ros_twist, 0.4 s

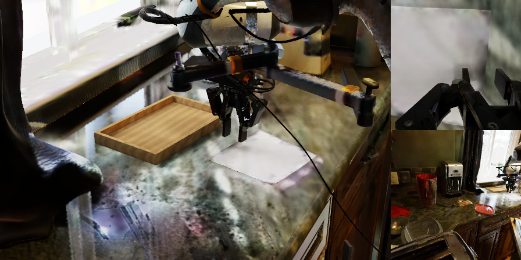R 660 95 34, -1 2 -100, 81 59 0, 34. Camera -481 484 612, 87 -23 -43, -26 -97 0

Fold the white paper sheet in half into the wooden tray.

twist: {linear: {x: -0.001, y: 0.000, z: -0.021}, angular: {x: 0.00, y: 0.00, z: 0.00}}
gripper: {position: 0.035}
